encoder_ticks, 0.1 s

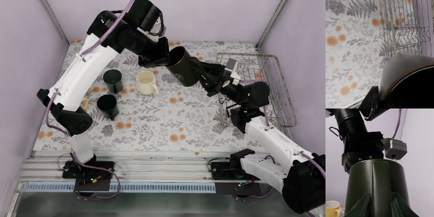R joints 20 55 29 55 -43 8, 233 -104 379, 38 85 36, 86 -47 20, 17. L joints -45 105 134 -81 12 -44, 275 -12 358, 29 -58 -76, -17 -81 55, 9. Camera -186 7 846, 50 -1 -87, 1 -100 1
2277,2669,2379,2670,1559,2145,17,1541,3237,3572,1131,2186,1548,9

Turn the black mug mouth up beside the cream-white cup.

2280,2688,2342,2731,1564,2206,50,1528,3240,3601,1147,2169,1548,0
